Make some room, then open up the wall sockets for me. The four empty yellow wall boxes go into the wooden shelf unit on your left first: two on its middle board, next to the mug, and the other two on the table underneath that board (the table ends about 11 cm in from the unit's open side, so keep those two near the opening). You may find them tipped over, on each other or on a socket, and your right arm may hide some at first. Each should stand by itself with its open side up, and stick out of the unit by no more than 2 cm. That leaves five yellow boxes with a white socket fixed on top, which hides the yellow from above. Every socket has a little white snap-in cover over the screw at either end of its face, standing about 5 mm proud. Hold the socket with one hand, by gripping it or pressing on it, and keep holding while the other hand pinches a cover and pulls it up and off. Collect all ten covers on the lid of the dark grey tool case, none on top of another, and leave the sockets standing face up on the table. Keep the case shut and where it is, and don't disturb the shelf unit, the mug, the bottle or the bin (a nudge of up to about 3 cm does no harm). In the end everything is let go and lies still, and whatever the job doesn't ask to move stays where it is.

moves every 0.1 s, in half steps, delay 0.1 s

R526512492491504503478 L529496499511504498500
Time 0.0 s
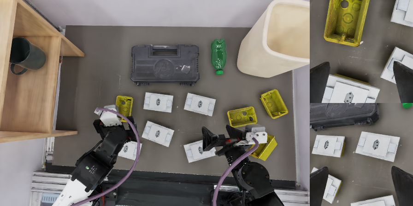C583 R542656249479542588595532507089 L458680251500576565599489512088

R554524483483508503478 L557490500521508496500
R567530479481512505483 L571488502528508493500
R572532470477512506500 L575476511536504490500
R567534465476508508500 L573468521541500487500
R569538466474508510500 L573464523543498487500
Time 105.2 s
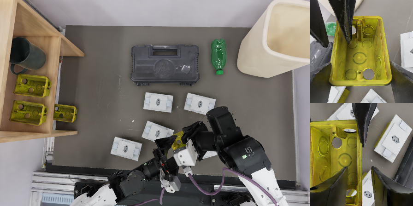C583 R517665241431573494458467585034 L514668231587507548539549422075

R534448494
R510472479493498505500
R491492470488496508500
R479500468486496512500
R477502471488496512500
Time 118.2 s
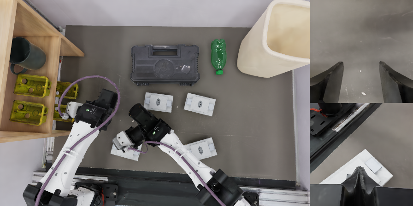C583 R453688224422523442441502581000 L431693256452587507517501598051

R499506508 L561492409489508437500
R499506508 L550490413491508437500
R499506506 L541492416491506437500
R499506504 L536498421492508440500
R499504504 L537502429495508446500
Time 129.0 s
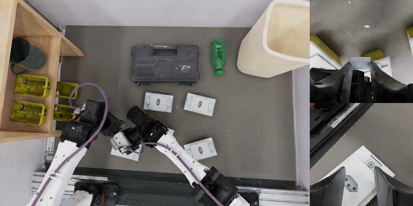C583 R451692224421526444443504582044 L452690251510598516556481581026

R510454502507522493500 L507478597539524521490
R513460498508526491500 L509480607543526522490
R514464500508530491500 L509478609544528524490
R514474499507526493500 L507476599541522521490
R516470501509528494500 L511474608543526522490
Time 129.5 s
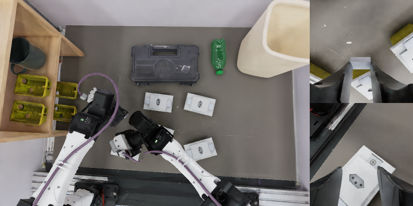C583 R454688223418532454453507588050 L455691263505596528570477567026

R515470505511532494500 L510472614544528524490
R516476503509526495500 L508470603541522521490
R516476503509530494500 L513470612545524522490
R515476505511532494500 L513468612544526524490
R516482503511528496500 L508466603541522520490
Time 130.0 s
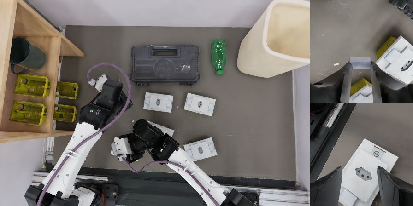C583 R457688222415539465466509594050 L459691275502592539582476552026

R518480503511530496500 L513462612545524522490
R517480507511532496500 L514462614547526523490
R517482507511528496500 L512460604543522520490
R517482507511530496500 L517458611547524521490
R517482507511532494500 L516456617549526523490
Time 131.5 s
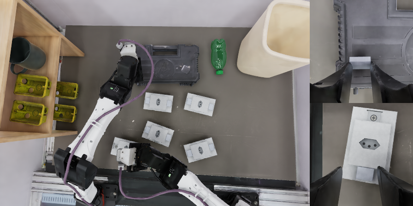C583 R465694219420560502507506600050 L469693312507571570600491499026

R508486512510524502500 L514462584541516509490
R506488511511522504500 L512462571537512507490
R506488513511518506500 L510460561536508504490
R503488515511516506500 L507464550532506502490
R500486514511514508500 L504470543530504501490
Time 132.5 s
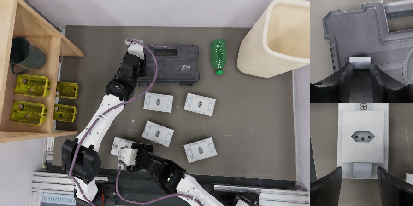C583 R467698219424563514520503598050 L471696321512560579599499485026

R500490510507508507500 L496484522516498501514
R498490510507508507500 L496484522514498500510
R499490508507508507500 L497484520514498500509
R501490506505506505500 L497484520514496500500
R499486506505504505500 L497482520514496499500
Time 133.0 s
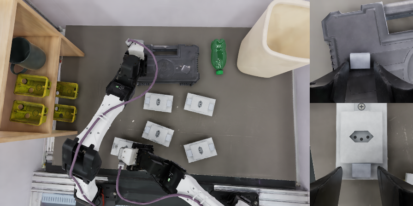C583 R467699219424563516522502598050 L472696321513559580599500484036

R497484506505502505500 L497480518513498498500
R497484504 L498482514510498500500
R500488500 L496486511508498499500
R500494498 L495490507
L495496503
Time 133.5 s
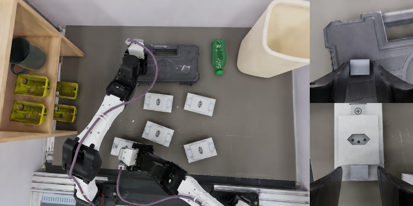C583 R466697220422560519524500597050 L472694324513555583599500484035

R500504498 L496496499
R502504498 L496498499
R502504498
R502504498
R502504498
R502504498
R502504498
R502504500
R502504498
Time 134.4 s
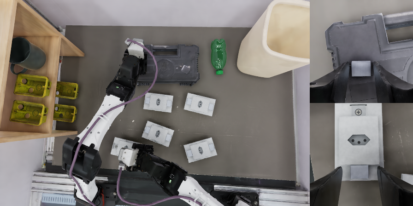C583 R466696220422560519523500597050 L472694324513554583599500485035

R502504500
R502504500
R502504500
R502504500
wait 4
R500504500 L501470496
R498504500500498500500 L501444496498504498500
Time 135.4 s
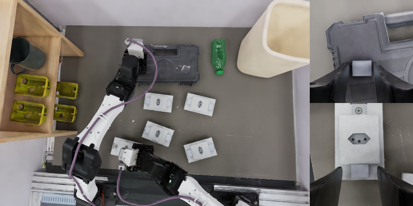C583 R467697220423561518523500597050 L471694324513554583599500485035

R498504500 L499430469497512491465
R498504500 L501408451500522486465
R498504500 L499398435503528480475
R498504500 L502418421503532480475
R498504500 L507450416502534480475
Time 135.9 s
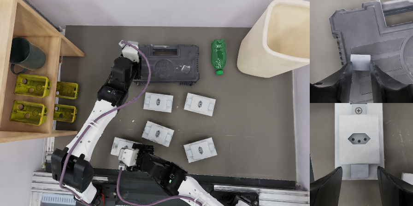C583 R467697220423561518523500597050 L469687316520558579598495479026

R498504500 L510480408499536482490
L515486440501530484490
R498504500 L516478444505530483490
R498504500 L516466444508530479490
L512472423508534479490
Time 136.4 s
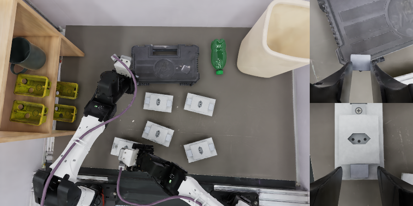C583 R467697220423561518523500597050 L467687299535560572593486466026

L514464446509528481490
L515462448511530482490
L516466442510532479490
R498496500 L512480419506536479490
L513476439507528483490
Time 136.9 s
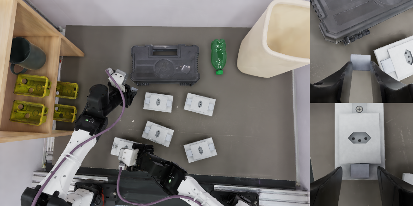C583 R467697220423561518523500597050 L465687285550558564586476455026

L514470442509530481490
L515472438507532481490
L511482417504536478490
L511480437505530483490
L512480433505532483490
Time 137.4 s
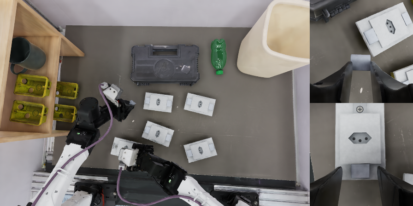C583 R467697220423561518523500597050 L464686269564553555576467444026

L513484427503534482490
L508492408500538480490
L509490426501532484490
R500502500 L510488421499534482490
R500508500 L509492414497534481490
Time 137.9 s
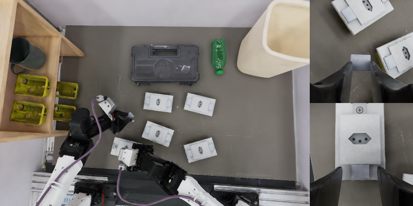C583 R466697220423561518523500597050 L463685259574548547566462435026

R500512500 L506498396495538481490
R500514498 L509496416495532483490
R502520498 L509494414495534481490
R505526497 L508496408493536481490
R505528497 L503502391492538478490
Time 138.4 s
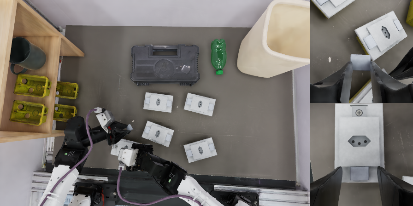C583 R466697220422559518523500597050 L462685245583543536554457428026

R505524497 L506496410493532481490
R504524499 L510500408494534479490
R502524498 L511508404492536478490
R504526499 L512514400490536476490
R505528497 L517528418490530478490
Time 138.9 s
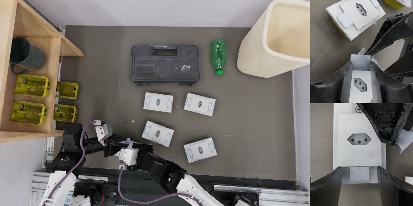C583 R466700220422559518523500597050 L461687231590538522540452422026

R507530497 L523538439492526478490
R507532495497500495500 L525540462493520481490
R509532495497500493500 L526532478497514483490
R520536491494500487500 L522510492503510484490
R529540487491500480500 L519494495504508487490
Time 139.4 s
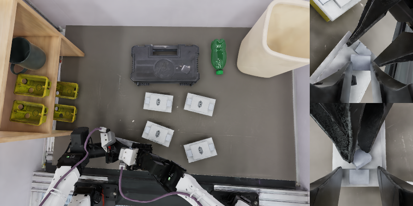C583 R464700221420557518522499598050 L462696223593535512530447421026

R529540487491500480500 L505508493494504497490
R529538487491500482500 L499524486486502508490
R529540487491500482500 L491540480483500515490
R529540485491500480500 L484554475479498525490
R529540485491500480460 L475574471476494534490
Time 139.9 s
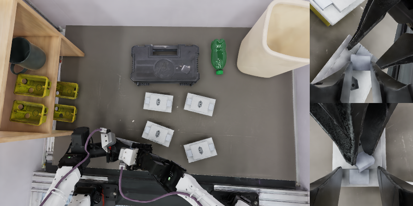C583 R464700221420557518522499598050 L462696223593533512529449419026

R529538485491500482460 L465594467474492544490
R528538489491502482460 L465594467474492544490
R528538489491502482475 L465594467474492544490
R528538489493502482475 L465592467474492544490
R528536489493502482475 L465592467474492544490
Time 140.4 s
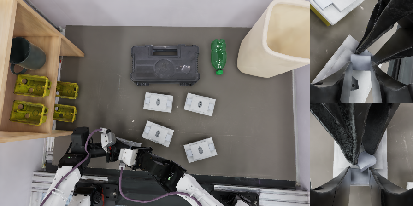C583 R464700220420557517521500598026 L462696223593533512529449419026

R518512493496502489490 L465592467474492544490
R509490495497500493490 L465592467474492544490
R509488497 L465592467474492544490
R502474500500500500490 L465592467472492544490
R495462503503500505490 L463592469472492544490
R493454505503500507490 L463592469472492544490
R491446506505500509490 L463592469472492544490
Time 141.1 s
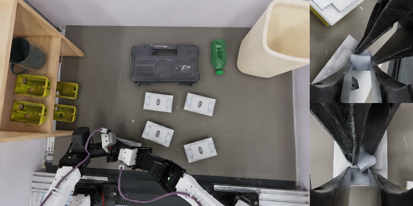C583 R465700220421558517521500598026 L463696223594533512528449419026

R488442508506502511490 L465592469474492544490
R486436508506502513490 L465592469474492544490
R484430509507502516490 L463592469474492544490
R482426511507502518490 L463592469472490544490
R479420513509502518490 L463592469472490544490
R477414514509502520490 L463592469472492544490
R477414514509502520490 L463592469472492544490
R477416514509502520490 L463592469472492544490
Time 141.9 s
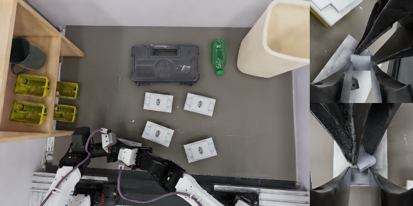C583 R465700220421560516521500598026 L463696223594533512528449418026

R477414514511502520490 L463592469474492544490
R477416514511502520490 L463592469474492544490
R477414516510502522490 L463592469474490544490
R477414514510502522490 L463592469472490544490
R477416514510502522490 L463592469472490544490
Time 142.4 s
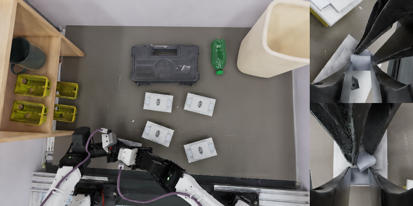C583 R465700220422560516521501598026 L463696223594533511528449418026

R475418516510502522490 L461592471474490544490
R473418517512502524490 L461592471474490544490
R470422519512502524490 L461592471474490544490
R473446515509500518490 L461592471474490544490
R469468515507500516490 L461592471474490544490
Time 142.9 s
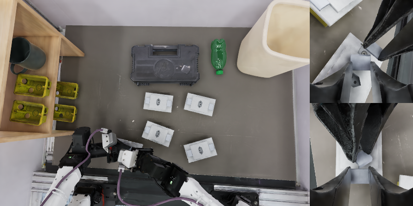C583 R464688221418553520522497598026 L463696223594533511528449419026

R487514504 L461592471474490544490
R505548493493498493490 L461592471474490544490
R512558490492498488490 L461592471474490544490
R514558488492498486490 L461592471474490544490
R515552486492498486490 L461592471474490544490
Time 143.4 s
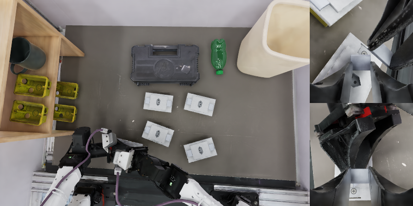C583 R460684223414547522522496597026 L463696223594533511528449419026

R512536490494498491490 L461592471474490544490
R507516493497498495490 L461592471474490544490
R507514495 L461592471474490544490
R505512495 L461592471474490544490
R505510497 L461592471474490544490
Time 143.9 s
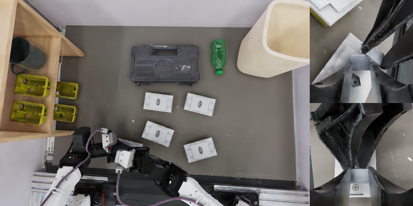C583 R461688222416550520522497598026 L463696223594533511528449418026

R505510497 L461592471474490544490
R505508497 L461592471474490544490
R503508496 L461592471474490544490
R503506496 L461592471474490544490
R502506498 L461592471474490544490
R502504500 L461592471474490544490
R518482524498508498490 L470556476480492533490
R534460547498514498490 L477520482486496522490
R540460572498520498490 L480496484491496515490
R533446597502522502490 L488472490495498505490
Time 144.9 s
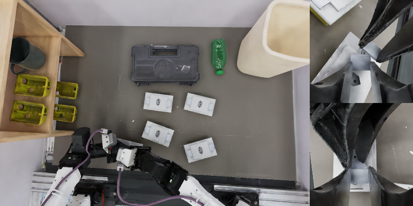C583 R465691224419555520523500597026 L462696222592536512530450419026

R514428604508520512490 L502446498499502492490
R500426606510518514490 L505438505502504488525
R498442603510518512490 L505438507502506488525
R501458600506516509490 L504444501500506490524
R504460604506516509490 L513448504504514491500
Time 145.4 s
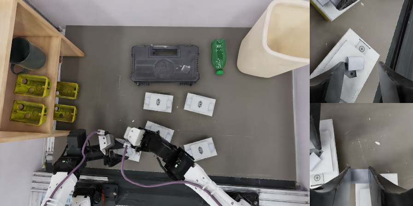C583 R471689241423557529536501593026 L460692222591540514534451420049

R505454609508518510490 L523450510510522492500
R501448608510516510490 L529452517516528493500
R501448606512516510490 L537464521516532493500
R503450606510516510490 L541476520516534493500
R506452605511516508490 L541482521515534495500
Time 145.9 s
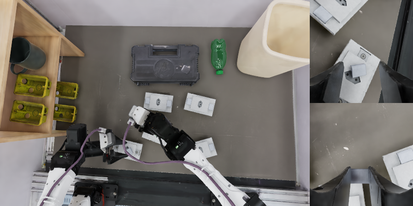C583 R475690258427558537546502589026 L462686226591540508526459413050

R507452609511518508490 L542484526517534495500
R507452611511518508490 L544486528519534495500
R507452607511518508490 L542488528519532497500
R511452610511520508490 L540492527521532498500
R513452610511520506490 L540492527520532500500
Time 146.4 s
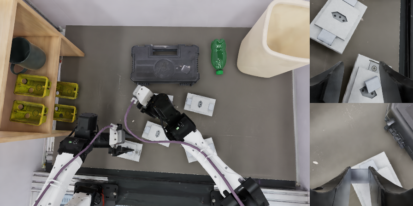C583 R478691277432558544555502583026 L469686232591541495507472404050

R513452608511520506490 L538494527518530499500
R515454610511522506490 L538498527518530501500
R519458611509524506490 L538500525518532501500
R521460609509524504490 L536502525518530501500
R520470603509524504490 L537508523516532503500
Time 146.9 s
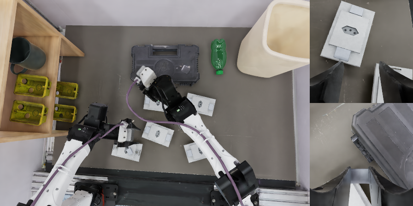C583 R480691292435558549562502579026 L475686238589544487493485401050

R521480589509522504490 L531512518514530502500
R517484574509520504490 L530514513512528502500
R513480565509518504490 L525512507510524502500
R509466552511516504490 L518506499504518501500
R506462544513514506490 L516510499502514498500
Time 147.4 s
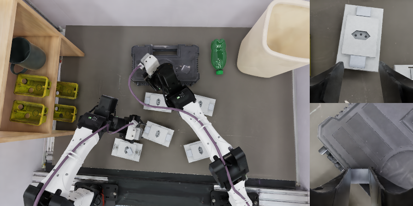C583 R482696304440559554568503573026 L479689243585549479478497403050

R508470534511512504490 L514516499500512498500
R506474534511512504490 L515520497500512498500
R506478534511512504490 L515522497500512500500
R506482534511512504490 L515520497500512498500
R506486534511512504490 L514518499500512498500
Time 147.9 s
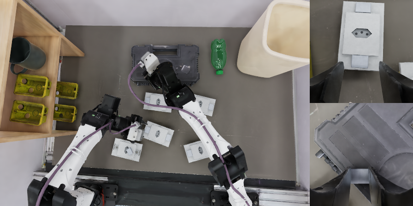C583 R482696304440559554569503572026 L479692243583550477474499404050

R506490536511512504490 L514520500500512498500
R506492536513512504490 L514514499500510498500
R506492534511512504490 L516506499498508498500
R507492532512512502490 L516500499499506496500
R509492528510510502514 L514498499497506495500
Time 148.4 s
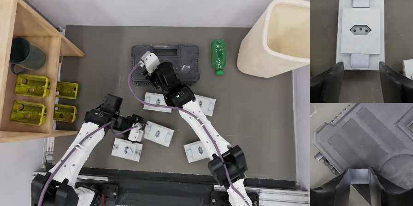C583 R482696305440558556570503572026 L480695243582552475470501405050

R507492528510510502510 L514498500497504495500
R509492528510510502509 L514498500496504497500
R506484525509508504500 L513498498494504497500
R507484518508506503500 L511496496
R504484511506504503500 L505496493
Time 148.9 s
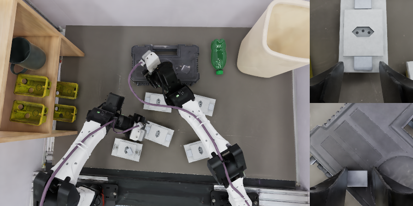C583 R483697307442557559572501569035 L481696244582552474468502405050

R499486506 L501494492
R496484501 L503494494
R494486499 L503494496
R494488497 L502496498
R494488497
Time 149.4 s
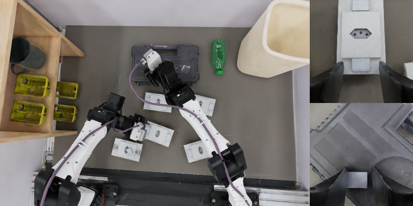C583 R484697309443556561573501568035 L481695243582550472468500405050

R494488497
R496490497
R496490497
R498490498
R498490498
R500490500
R500490500
R500490500
R500490500
R500490500
R500492500
R500490500
R500492500
R500492500
R500492500
R500494500
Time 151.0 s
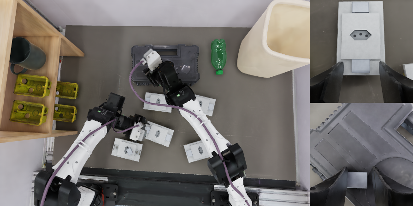C583 R484696309443555561573501568035 L481695243582550472468500405050

R500496500
hold
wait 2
R500474498498498502500 L502502500
R501446496498496502500 L504504499
R506434468492488509465 L504504499
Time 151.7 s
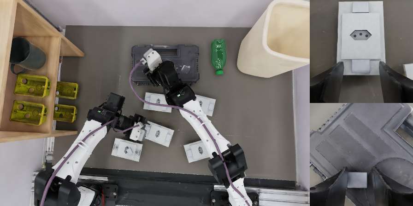C583 R484695309443556561573501568035 L481695243582550472468500405050

R508422443489482516465 L502504498
R516426424486476522477 L501504496
R520458410484474523500 L499504494
R518492408482474523500 L499504494
R515518403480472523500 L499504494
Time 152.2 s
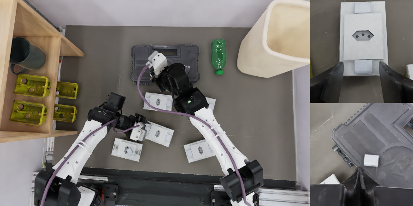C583 R487682298433552553566510574000 L482695243582550473468502405050

R504518430484478520500 L499504494
R500504433488476522500 L497504495
R502494431490476525500 L499502496
R507496414487474526500
R504494434490478523500
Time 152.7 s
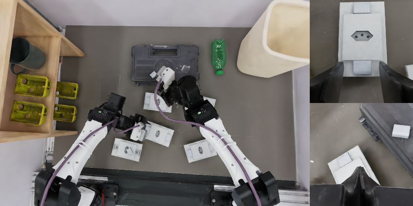C583 R491685281423551538555525579000 L482695243582550472468501405050

R500492433492478523500 L498504498
R496496428490476525500 L498508500
R500506409485474526500 L500512500
R498502429488478520500 L500510502
R492500430488478522500 L502514502
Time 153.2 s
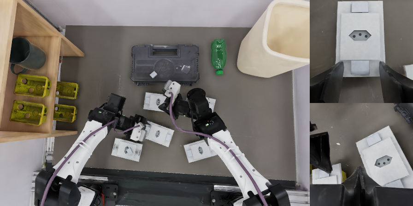C583 R493686266413543525543537583000 L482696242582550472468500405050

R485498426488476524500 L502516502
R484506408485474526500 L500520502
R483504426486476520500 L499518504
R474506428488476522500 L499520504
R461510424488474522500 L501522504
